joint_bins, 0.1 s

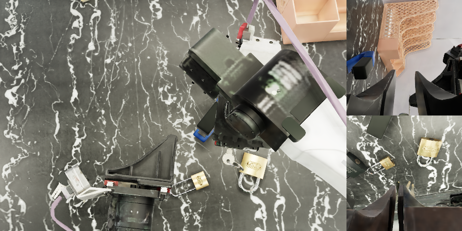R joints 39 102 95 -77 9 52, 262 -97 154, 19 -6 -98, -25 -97 1, 5. L joints -65 98 23 71 -53 -90, 264 8 140, 98 -19 -4, 3 -6 100, 23. Camera 160 10 750, 24 -3 -97, -10 -100 1

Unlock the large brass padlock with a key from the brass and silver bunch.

128 128 128 128 128 128 0 122 131 128 131 128 128 64
